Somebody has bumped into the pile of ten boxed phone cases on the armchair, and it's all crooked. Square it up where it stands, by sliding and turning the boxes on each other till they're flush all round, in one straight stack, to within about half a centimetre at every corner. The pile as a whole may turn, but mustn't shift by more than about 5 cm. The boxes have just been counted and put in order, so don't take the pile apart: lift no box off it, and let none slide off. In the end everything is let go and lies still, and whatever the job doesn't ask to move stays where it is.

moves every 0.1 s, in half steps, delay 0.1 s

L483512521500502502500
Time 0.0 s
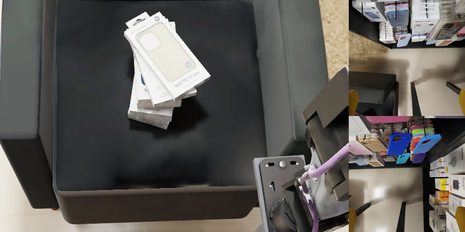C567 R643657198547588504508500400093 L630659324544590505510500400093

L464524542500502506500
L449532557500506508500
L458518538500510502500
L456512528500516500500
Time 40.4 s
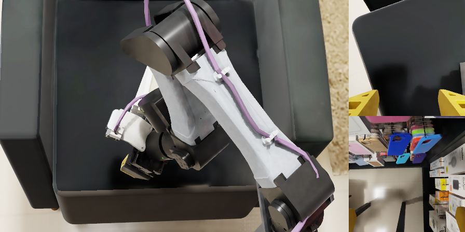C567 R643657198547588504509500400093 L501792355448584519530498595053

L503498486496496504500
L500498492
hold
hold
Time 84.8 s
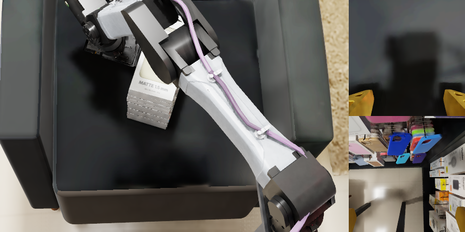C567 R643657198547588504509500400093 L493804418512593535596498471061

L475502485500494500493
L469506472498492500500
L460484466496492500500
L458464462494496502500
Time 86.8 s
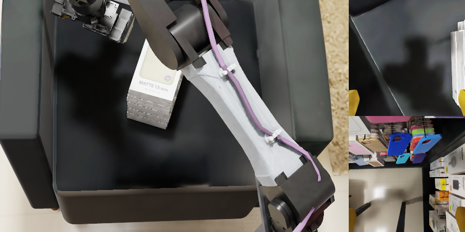C567 R643657198547588504509500400093 L483769413507596528593504463092

L497476486
L497480486
L495478488
L495478490
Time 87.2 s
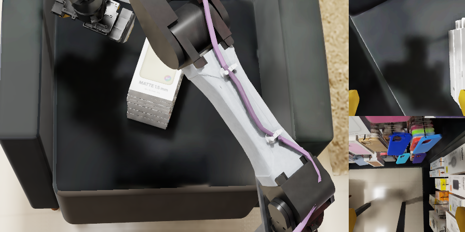C567 R643657198547588504509500400093 L483768412508596527592503462093

L494480492
L494482496
L498490498
hold
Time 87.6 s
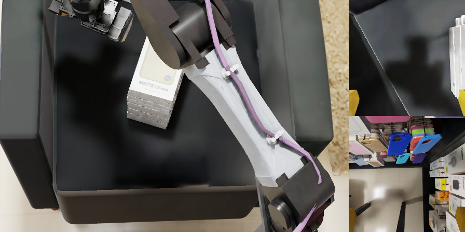C567 R643657198547588504509500400093 L482765411506596527592505462093

L504506498
L504506498
L502504500
L502504500
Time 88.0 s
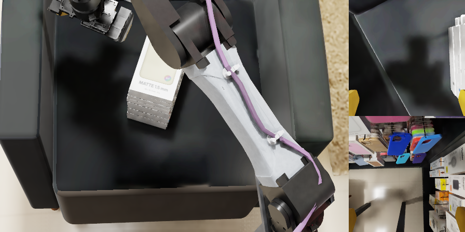C567 R643657198547588504509500400093 L482765411506596527592505462093

hold
hold
hold
hold
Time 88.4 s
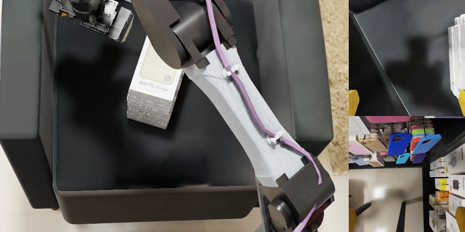C567 R643657198547588504509500400093 L482765411506596526592504462093

hold
hold
hold
hold
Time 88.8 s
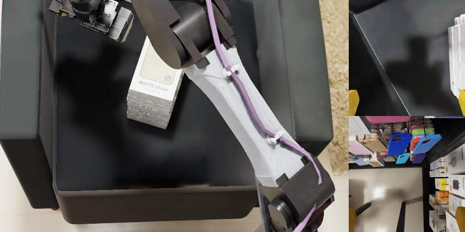C567 R643657198547588504509500400093 L482765411506596526592504462093

hold
hold
hold
